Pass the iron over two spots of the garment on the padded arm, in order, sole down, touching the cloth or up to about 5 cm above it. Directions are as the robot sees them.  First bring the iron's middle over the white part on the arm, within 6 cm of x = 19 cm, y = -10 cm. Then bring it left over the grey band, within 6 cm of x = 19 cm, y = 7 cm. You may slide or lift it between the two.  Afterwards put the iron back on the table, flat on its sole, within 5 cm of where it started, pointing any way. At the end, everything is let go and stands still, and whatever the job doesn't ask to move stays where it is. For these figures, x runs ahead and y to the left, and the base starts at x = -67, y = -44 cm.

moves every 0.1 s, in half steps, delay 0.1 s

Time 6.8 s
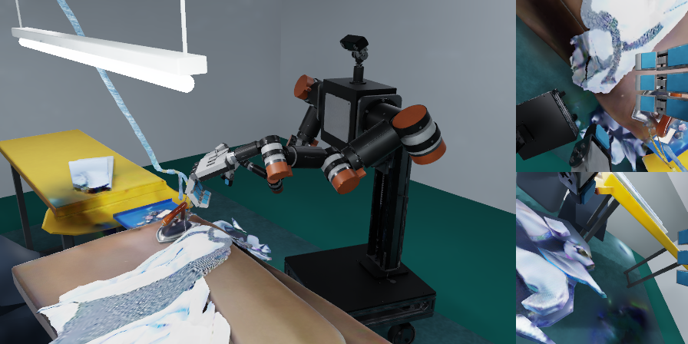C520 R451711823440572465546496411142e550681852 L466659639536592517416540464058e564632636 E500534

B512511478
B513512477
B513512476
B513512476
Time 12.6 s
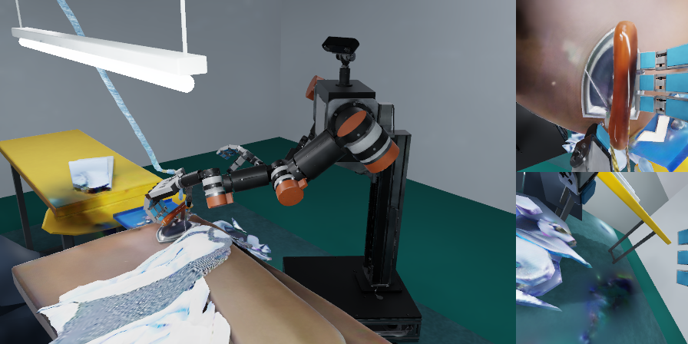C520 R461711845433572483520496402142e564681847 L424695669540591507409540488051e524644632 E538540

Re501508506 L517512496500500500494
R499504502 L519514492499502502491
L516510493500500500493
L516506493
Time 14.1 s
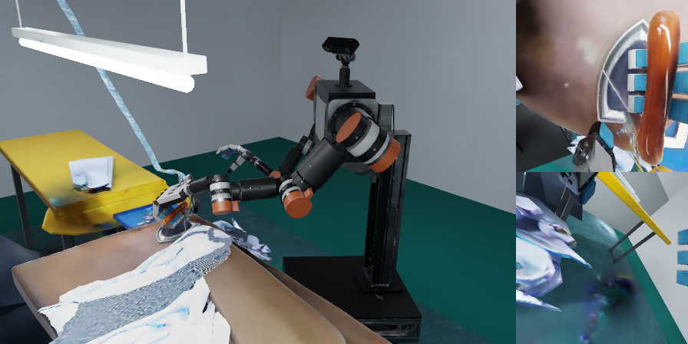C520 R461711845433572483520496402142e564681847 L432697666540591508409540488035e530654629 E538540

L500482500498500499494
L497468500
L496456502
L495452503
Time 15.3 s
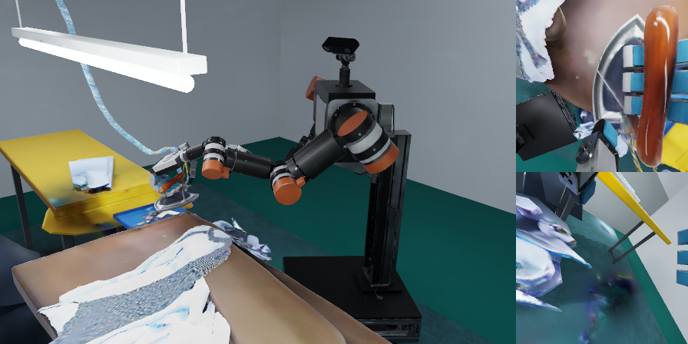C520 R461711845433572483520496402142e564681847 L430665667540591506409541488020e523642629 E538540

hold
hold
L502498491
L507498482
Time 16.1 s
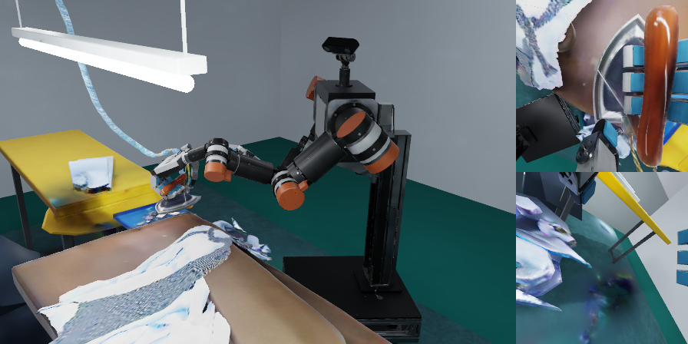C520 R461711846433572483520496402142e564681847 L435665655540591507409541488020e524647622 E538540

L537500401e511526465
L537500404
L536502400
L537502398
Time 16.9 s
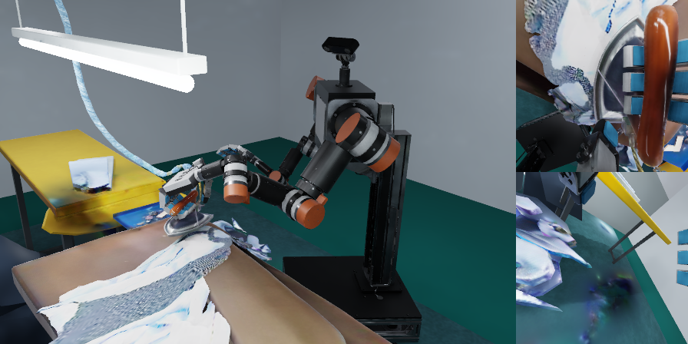C520 R461711845433572483520496402142e564681847 L452665612540591506409540488020e530654599 E538540

L533500406e508494455
L530498413
L529500418
L526500421
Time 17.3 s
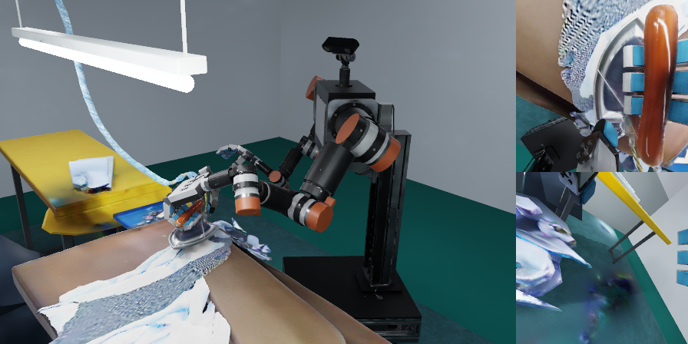C520 R461711845433572483520496402142e564681847 L459665592540591506409540488019e532653588 E538540

L523500428
L522498430
L522498433
L521500434
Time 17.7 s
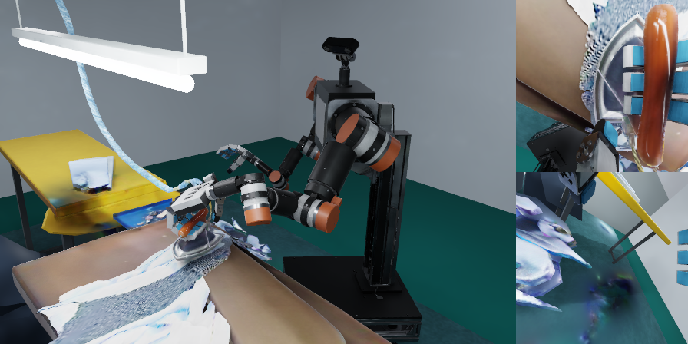C520 R461711845433572483520496402142e564681847 L464665576540591506409540488019e535650579 E538540

L521500434
L522498433
L521498434
L520498438
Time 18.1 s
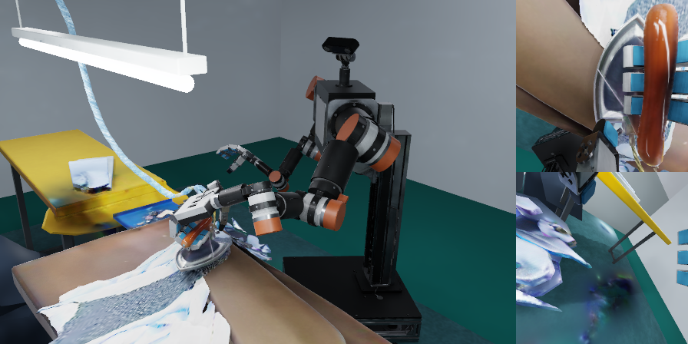C520 R461711845433572483520496402142e564681847 L468665562540591506409541488019e537645571 E538540

L513498456
L508498475
L505498488
L501500496
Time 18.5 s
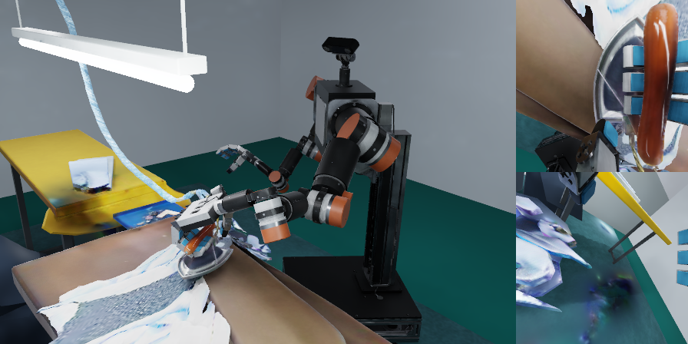C520 R461711845433572483521496402142e564681847 L471665555540591507409541488019e539642566 E538540

hold
hold
hold
L497498510
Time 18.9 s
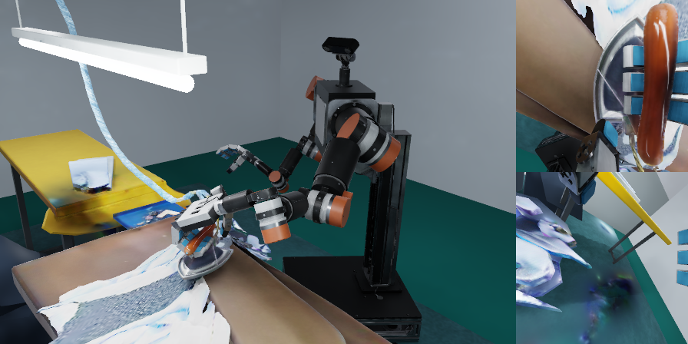C520 R461711845433572483521496402142e564681847 L471665555540591507409541488019e539642567 E538540

L492498519
L487502538
L481502554
L472502575
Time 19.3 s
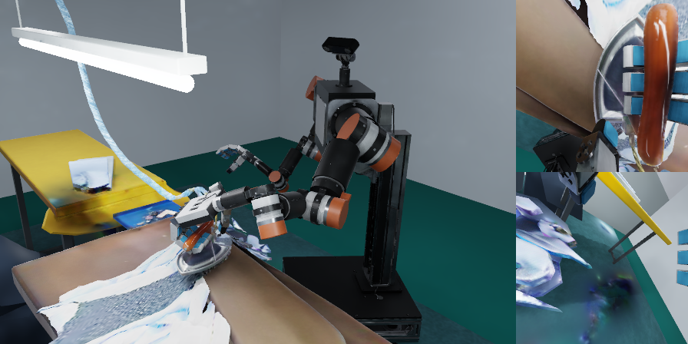C520 R461711845433572483521496402142e564681847 L468664563540591507409541487019e537645571 E538540

L467502590
L463502602
L460502607
L462500609
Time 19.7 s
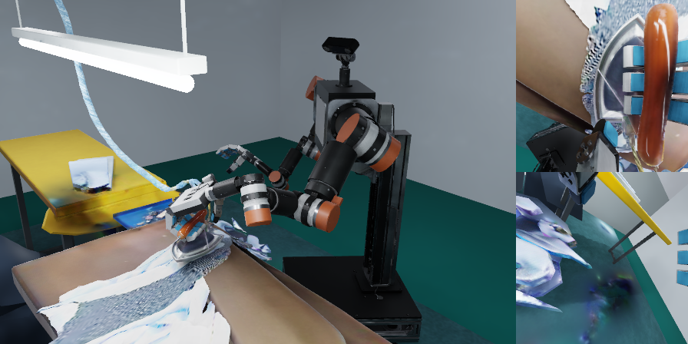C520 R461711845433572483521496402142e564681847 L460665584540591507410541487020e533651583 E538540

L462500609
L460500607
L462500609
L462500609
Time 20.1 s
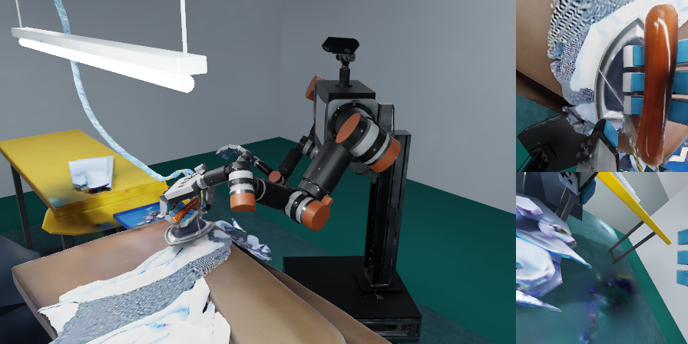C520 R461711845433572483521496402142e564681847 L451665608540591507410541487020e529653598 E538540

L462500609
L461500610e482490578
L461498610e483484580
L462498609
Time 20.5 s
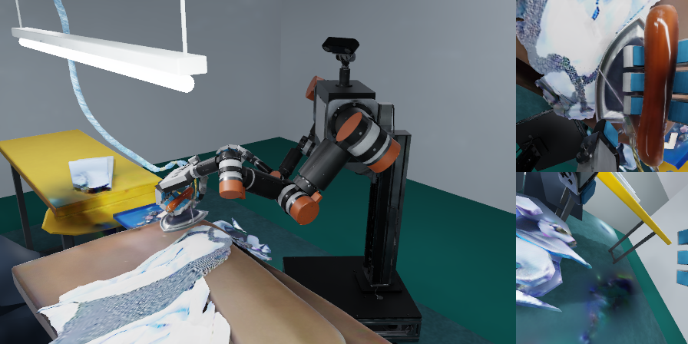C520 R461711845433572483520496402142e564681847 L443665631540591507410541487020e526651613 E538540

L462498609
L462498609502502501500
L463498607
L470506592
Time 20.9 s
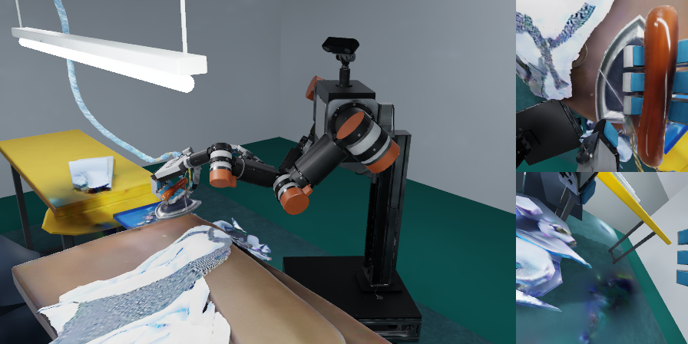C520 R461711845433572483520496402142e564681847 L434665654540592507409540488020e524647625 E538540

L475514578
L484536554
L492552535
L499572517
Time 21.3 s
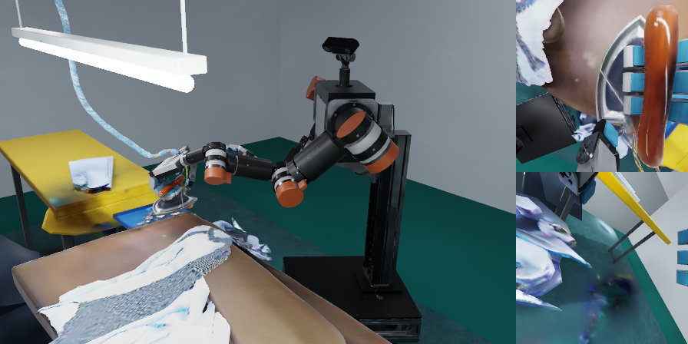C520 R461711845433572483520496402142e564681847 L430672667539592507409540488019e525646632 E538540

L505584504
L506578499e515532481
L506564499e511524480
L504552498
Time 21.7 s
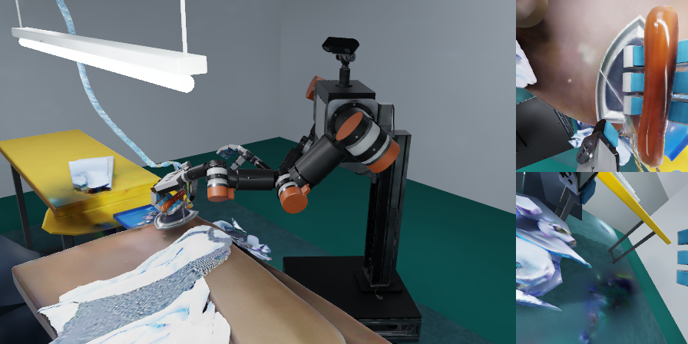C520 R461711845433572483520496402142e564681847 L430688667539592507409540488019e528651631 E538540

L503542500
L502536501501500498505
L502532501501500498505
L500520500500500500506
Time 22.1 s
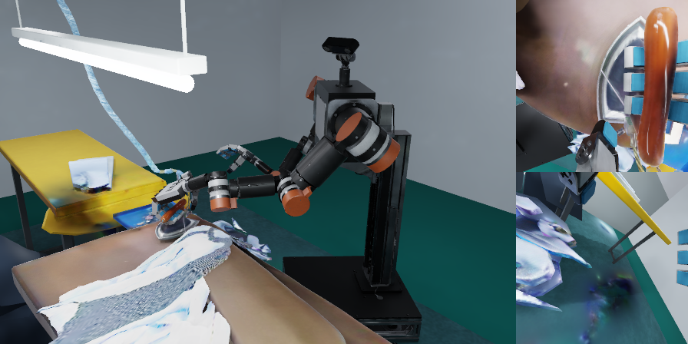C520 R461711845433572483520496402142e564681847 L431696667540591507409540489024e529653630 E538540

L500514500500500500507
L499508502500500500512
L499502502500500500510e499500486
L500500500500500500505e499502486
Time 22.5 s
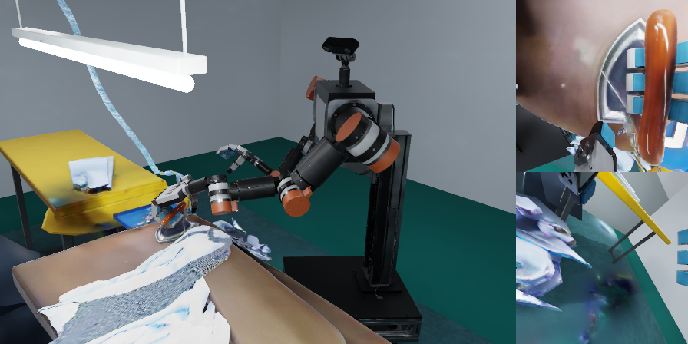C520 R461711845433572483520496402142e564681847 L430697667540591508409540488034e529653629 E538540

L501504498
hold
hold
hold
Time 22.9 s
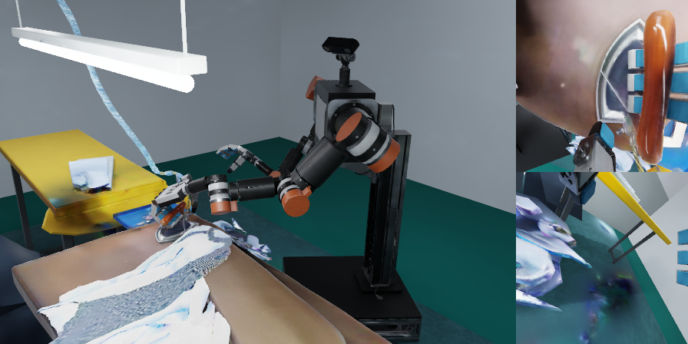C520 R461711845433572483520496402142e564681847 L430697667539592508409540488035e528653628 E538540

hold
L492502504
L484502507
L482498509498500499506
L480496509498500499506
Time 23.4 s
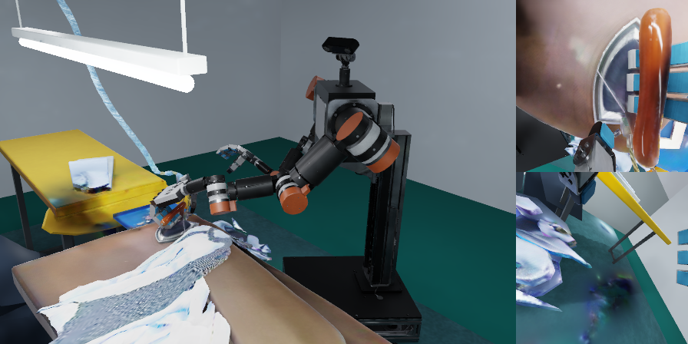C520 R461711845433572483520496402142e564681847 L428698668540591507409541488036e526649629 E538540

L478492508500500500513
L480488509502500501512
L485466506500500500514
L492446504500500500510
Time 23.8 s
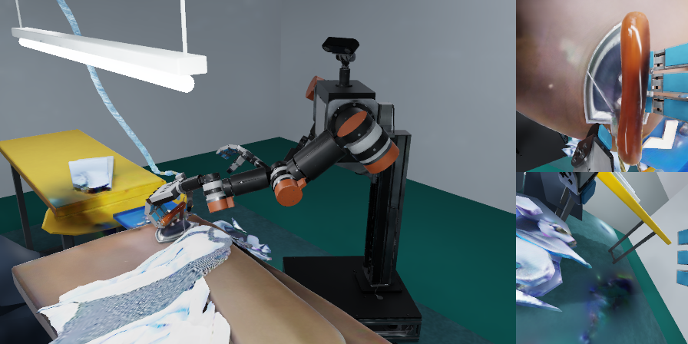C520 R461711845433572483520496402142e564681847 L424694670541591507410541488053e522642629 E538540

L495432496499500502508
L498422493500500500505
L508410468499500502513
L521400450499500502511
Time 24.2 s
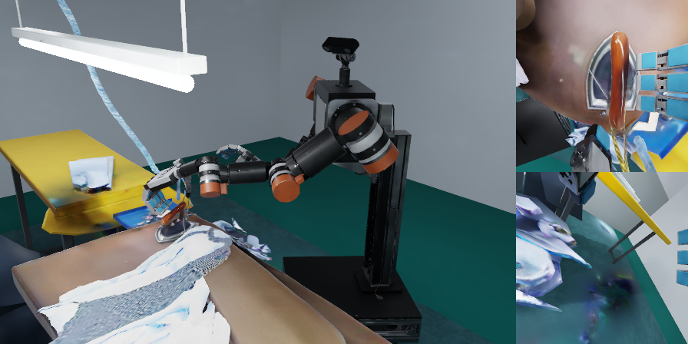C520 R461711845433572483520496402142e564681847 L424676667540591508410541489065e521640626 E538540

L523412447497500503521
L521422450497500503517
L512448466499500502519
L505468478500500500514
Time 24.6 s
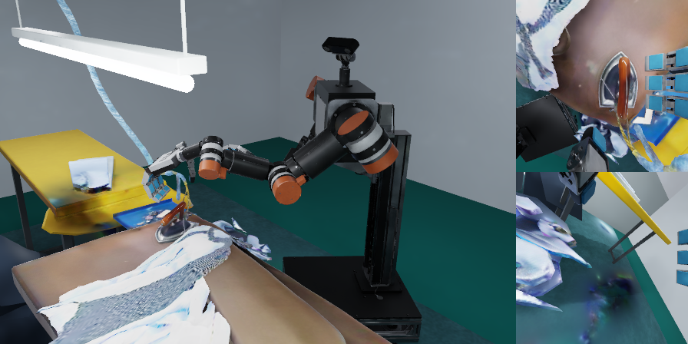C520 R461711845433572483520496402142e564681847 L429660658540592507409540488091e520640620 E538540

L503486490500500500507
L500496497
hold
hold
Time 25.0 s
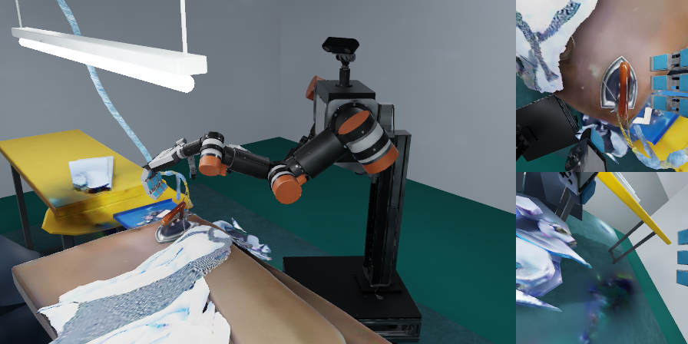C520 R461711845433572483520496402142e564681847 L429658656540592507409540488096e520639619 E538540

hold
hold
hold
hold
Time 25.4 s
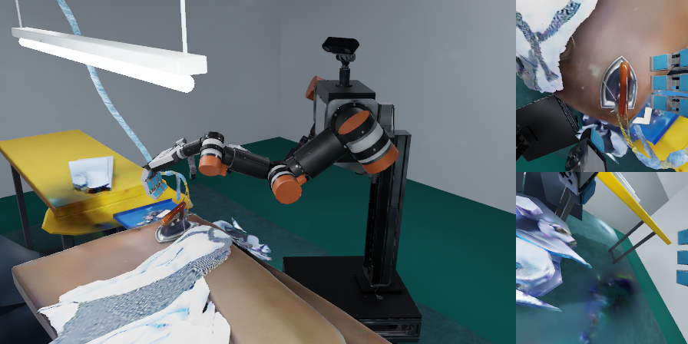C520 R461711845433572483520496402142e564681847 L429658656540592507409540488096e520639619 E538540

hold
hold
hold
hold
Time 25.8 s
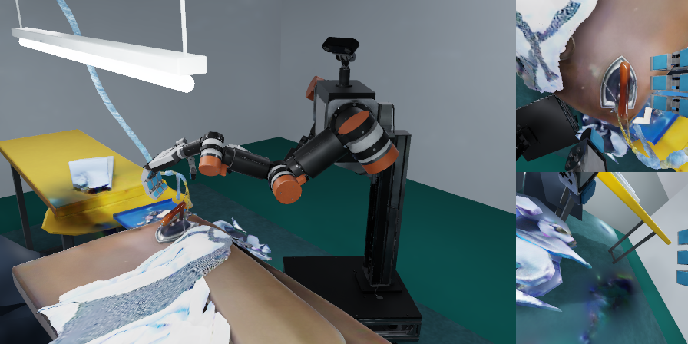C520 R461711845433572483520496402142e564681847 L429658656540592507409540488096e520639619 E538540

hold
hold
hold
hold
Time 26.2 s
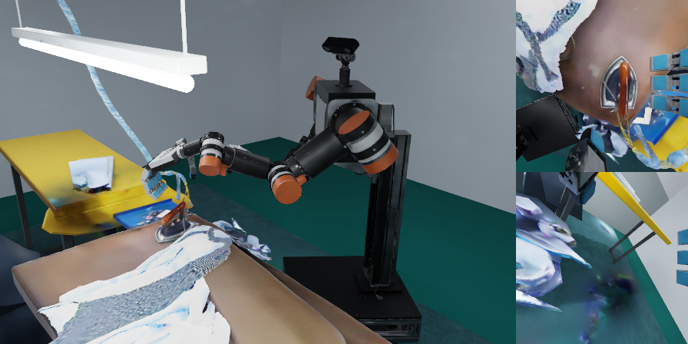C520 R461711845433572483520496402142e564681847 L429658656540592507409540488096e520639619 E538540

done
